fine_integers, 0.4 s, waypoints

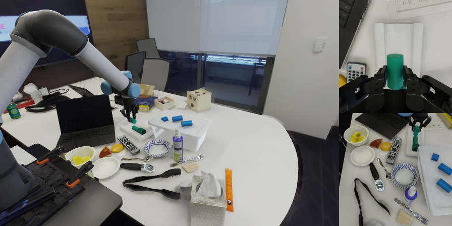R 673 105 100, -1 -1 -100, 98 -20 -1, 27. Camera -47 -660 653, 74 49 -46, 53 -85 -4
67331,10508,9968,24350,19817,-305,2733

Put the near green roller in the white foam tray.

68999,14500,8193,24193,19900,-217,0
